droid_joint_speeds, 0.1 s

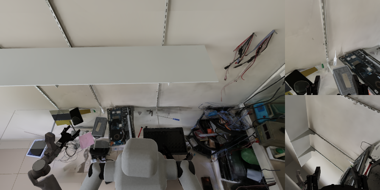R joints -78 21 7 -126 76 -10 70, 157 -161 119, 72 55 42, 58 -15 -80, 69. L joints 63 28 -93 -126 -64 34 -60, 256 441 253, 89 -38 -24, -39 -92 1, 70. Camera -98 -10 1182, 55 -1 -83, -2 -100 0

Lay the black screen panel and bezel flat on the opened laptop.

[-0.30, -0.22, -0.27, -0.02, -0.01, -0.09, 0.01, 0.00, 0.00, 0.00, 0.00, 0.00, 0.00, 0.00, 0.00, 0.00]
